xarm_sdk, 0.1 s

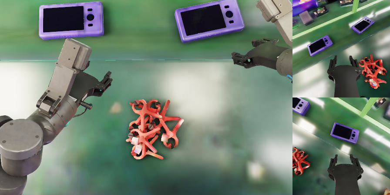R 513 -248 144, 49 20 -85, 50 -86 9, 53. L 459 121 155, 68 -28 -68, -45 -89 -8, 53. Camera 301 -3 696, 17 1 -99, 0 -100 -1
right.set_servo_cartesian([513.1, -248.1, 143.9, 173.8, -31.3, 33.7])
right.set_gripper_position(617)
left.set_servo_cartesian([459.1, 121.2, 154.9, -173.1, -47.0, -32.0])
left.set_gripper_position(617)

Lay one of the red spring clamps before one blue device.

right.set_servo_cartesian([506.0, -254.0, 139.3, 173.1, -26.2, 39.4])
right.set_gripper_position(607)
left.set_servo_cartesian([424.9, 99.9, 150.8, -170.6, -37.7, -39.7])
left.set_gripper_position(605)
